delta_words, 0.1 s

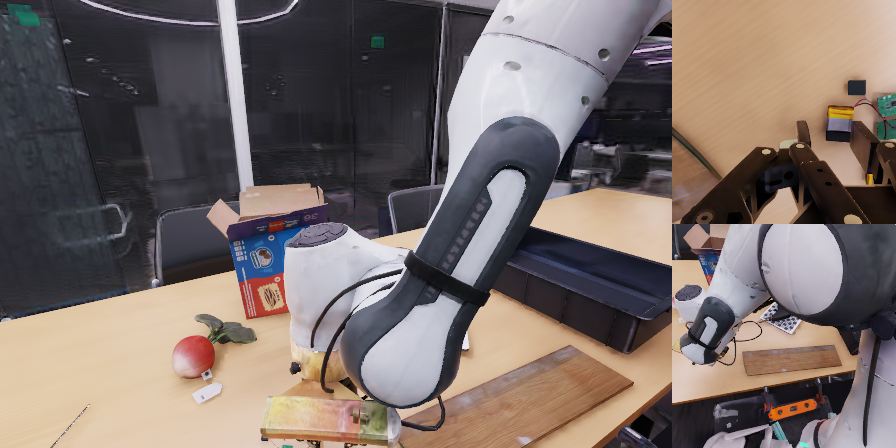R -14 472 346, 3 100 -1, -99 3 11, 37. Camera 506, -1 32 95, 100 2 0

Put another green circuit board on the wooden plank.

R left 8 down 17 away 4 tipleft 1 open 1
